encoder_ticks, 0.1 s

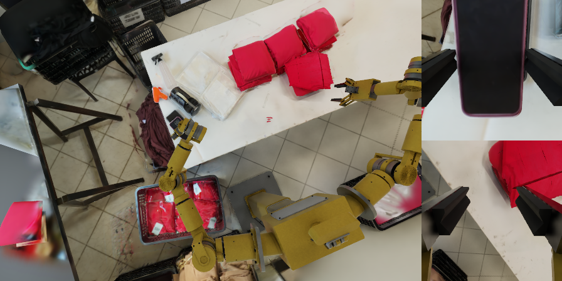R joints 19 36 38 -91 88 128 -7, 447 -422 250, 34 8 -94, 80 -54 25, 57. L joints -2 70 -18 -57 -68 104 -68, 612 354 47, 20 7 -98, 35 -94 0, 76. Camera 281 304 1378, 16 -6 -99, -38 -93 -1
2267,2461,2475,1011,3053,3500,1968,57,2022,2842,1839,1404,1269,3228,1275,76

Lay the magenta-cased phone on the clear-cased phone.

2267,2461,2475,1011,3053,3500,1968,60,2004,2902,1879,1590,1272,3156,1375,70
